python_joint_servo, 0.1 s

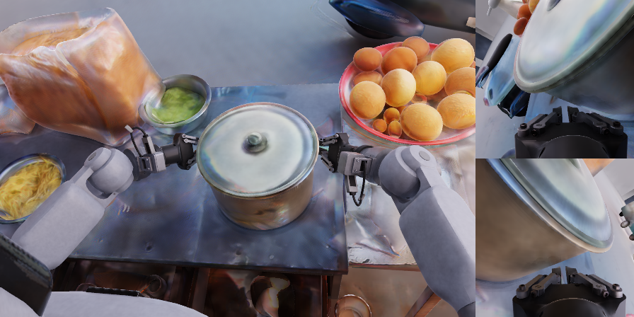R joints -37 42 0 86 -9 10 -38, 620 -202 97, 65 59 -48, 66 -12 74, 9. L joints 36 -56 3 -92 22 5 34, 622 49 98, 64 -60 -48, -67 -12 -74, 10. Camera 1 -205 856, 59 19 -78, 12 -98 -15
right.servo_j([-0.649, 0.731, -0.002, 1.502, -0.166, 0.166, -0.670])
right.gripper.move(0.009)
left.servo_j([0.637, -0.977, 0.061, -1.600, 0.385, 0.090, 0.591])
left.gripper.move(0.010)

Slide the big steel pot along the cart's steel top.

right.servo_j([-0.705, 0.694, 0.018, 1.563, -0.143, 0.168, -0.652])
left.servo_j([0.682, -0.962, 0.058, -1.669, 0.383, 0.108, 0.581])
